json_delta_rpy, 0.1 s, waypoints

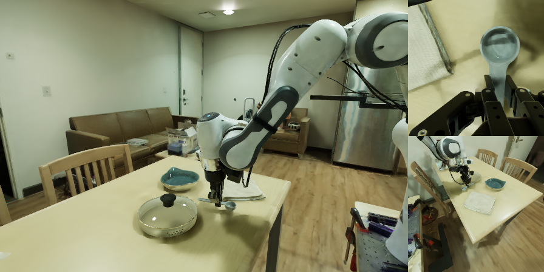R 577 123 37, 1 -26 -97, -24 94 -26, 19. Camera 232 762 461, 53 -82 -23, -84 -55 1

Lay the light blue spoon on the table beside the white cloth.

{"arm": {"position": {"x": -3.2, "y": -3.8, "z": -3.2}, "rotation": {"roll": -0.6, "pitch": -0.3, "yaw": -1.8}, "grip": 0.00}}
